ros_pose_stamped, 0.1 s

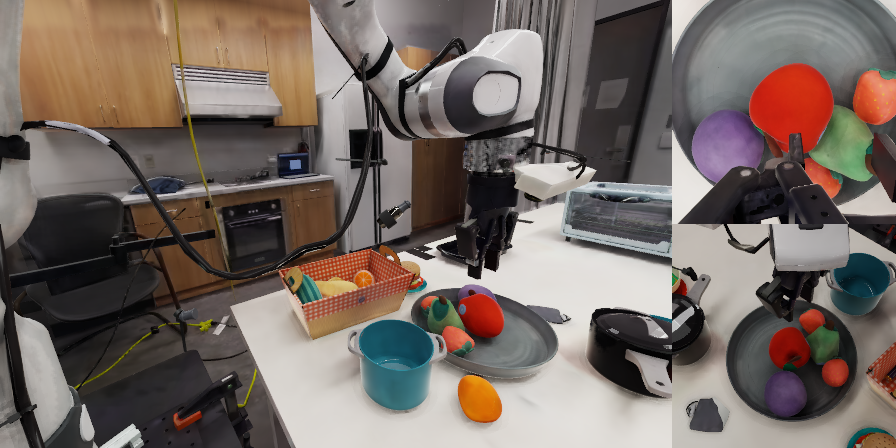R 594 -141 160, 3 2 -100, -99 13 -2, 46. Camera 127 -328 374, 60 76 -27, 77 -63 -5
pose: {position: {x: 0.5938, y: -0.1410, z: 0.1600}, orientation: {x: -0.659, y: 0.752, z: -0.002, w: 0.015}}
gripper: {position: 0.0456}

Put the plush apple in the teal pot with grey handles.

pose: {position: {x: 0.6136, y: -0.1409, z: 0.1590}, orientation: {x: -0.649, y: 0.761, z: 0.004, w: 0.002}}
gripper: {position: 0.0864}
